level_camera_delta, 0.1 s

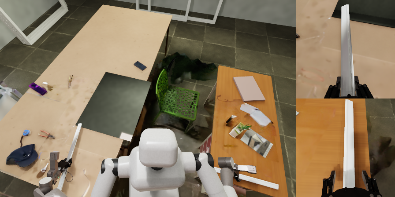R 651 1270 159, 63 76 -16, -24 0 -97, 63. L -582 1188 245, 1 71 70, 100 0 -1, 31. Camera 1288, -1 84 54, 100 1 0

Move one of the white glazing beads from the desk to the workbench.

R498505500500501500499 L500506496499502499469
